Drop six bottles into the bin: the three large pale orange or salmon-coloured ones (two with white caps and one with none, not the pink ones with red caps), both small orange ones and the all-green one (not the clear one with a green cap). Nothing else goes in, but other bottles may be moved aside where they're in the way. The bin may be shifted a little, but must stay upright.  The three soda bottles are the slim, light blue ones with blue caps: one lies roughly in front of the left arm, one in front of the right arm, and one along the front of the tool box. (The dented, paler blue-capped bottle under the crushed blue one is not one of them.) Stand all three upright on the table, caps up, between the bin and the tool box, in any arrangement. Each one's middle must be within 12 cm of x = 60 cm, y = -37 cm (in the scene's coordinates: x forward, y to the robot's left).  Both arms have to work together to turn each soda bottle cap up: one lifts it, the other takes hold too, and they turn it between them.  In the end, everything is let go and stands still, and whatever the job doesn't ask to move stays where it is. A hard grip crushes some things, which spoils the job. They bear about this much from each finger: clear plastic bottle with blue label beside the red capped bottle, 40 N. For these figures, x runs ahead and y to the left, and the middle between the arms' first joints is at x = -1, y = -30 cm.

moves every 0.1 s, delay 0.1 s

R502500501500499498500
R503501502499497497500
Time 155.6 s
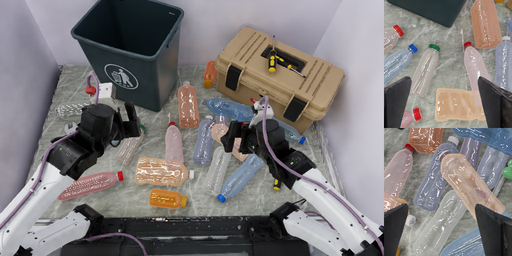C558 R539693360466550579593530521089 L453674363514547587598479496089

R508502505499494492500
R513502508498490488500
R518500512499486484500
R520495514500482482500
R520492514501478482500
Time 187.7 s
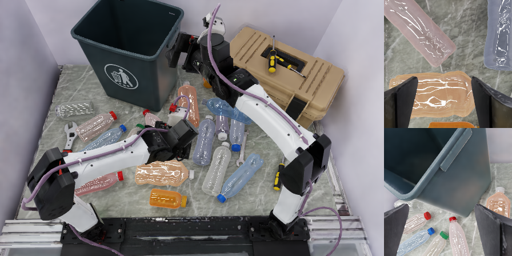C558 R495647406458524588585545528088 L489708360509575566598506480072

R519558491484506480500 L514495481498527513500
R515558491485505480500 L514495482498527513500
R513560492485504480500 L514495481498528513500
R508564493485504480500 L514497481498528513500
R505570495484503479500 L514500481498528513500
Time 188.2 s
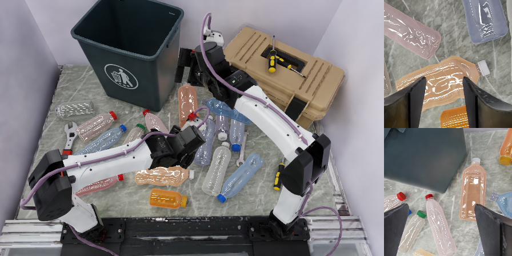C558 R501663402470545584593533516088 L495706352518578560585518451050

R503576497484504479500 L514501482498528514500
R504577498484504480500 L514502482498528514500
R504573499486504481500 L514505483498528515500
R505570499487504483500 L514509483498528515500
R504569502488504484500 L513513483498528516500
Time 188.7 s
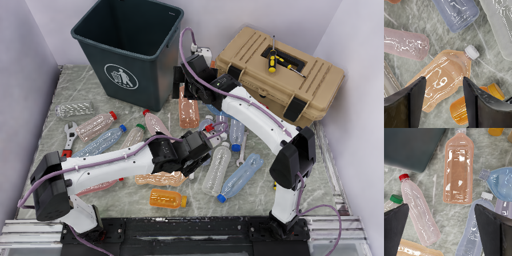C558 R502681398481563575598517510088 L500703345527581552563526427050

R504570503489504485500 L512514483497528516500
R504570506491503487500 L512514484497528516500
R504569507492503488500 L513514485497528516500
R503562511495503491500 L511518487497528516500
R501555517498502495500 L510521487497528517500
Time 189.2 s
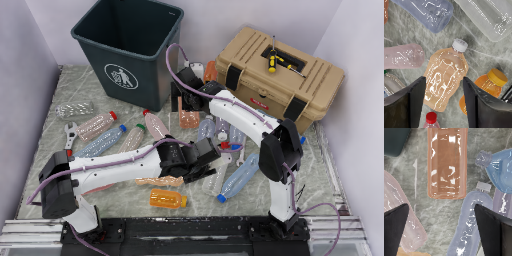C558 R503701397492574567600504508088 L505703339530585542533532411050

R501544517500502496500 L506529492496526518500
R501534515501502497500 L504533496496524517500
R501525513 L502532499496519515500
R503521511500502497500 L498529502496513511500
R504521509500502497500 L497526504497509509500
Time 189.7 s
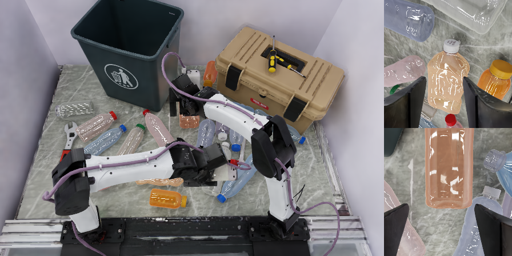C558 R501711399493575566600503507088 L507710336525591532500533406050

R505521508499502496500 L496525505497505507500
R505521508499502496500 L494526506497503507500
R506521507499502496500 L494527506497502506500
R506519507499501496500 L495526504497502506500
R506512505499501497500 L495526504497502505500
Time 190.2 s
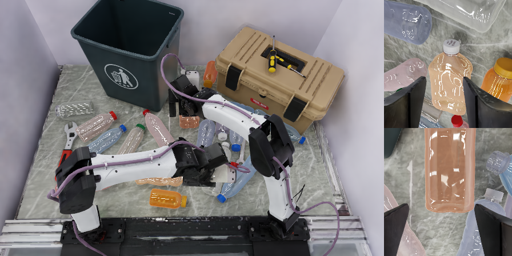C558 R501714400494575566600502507088 L507712337523592530494533406050

R505503504 L495527504496501505500
R504498503 L495526504496501505500
R502497502 L495523503497501505500
R500497501 L497521501497501504500
R499497500 L497520500497501504500
